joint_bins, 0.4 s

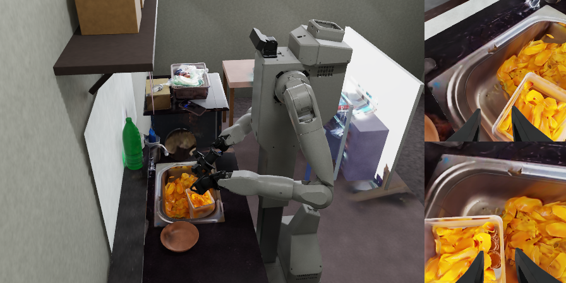R joints 1 -25 47 112 -51 -34 -45, 434 23 138, 66 26 -70, 26 -96 -10, 29. L joints -18 28 -7 -116 6 35 28, 463 176 182, 62 -50 -60, -64 -76 -2, 30. Camera 509 1586 1419, -8 -82 -56, -100 10 0

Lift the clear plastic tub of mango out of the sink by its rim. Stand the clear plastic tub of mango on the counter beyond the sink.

133 132 124 125 137 127 134 84 163 152 97 150 124 128 171 83
